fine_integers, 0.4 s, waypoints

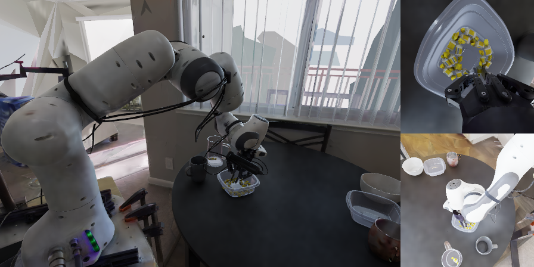R 643 82 19, -10 24 -96, -40 88 27, 20. Camera 21 -518 611, 53 76 -38, 82 -57 1
64315,8212,1872,6479,-29950,-4074,2026

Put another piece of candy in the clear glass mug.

64160,8034,1776,6451,-29933,-3878,31
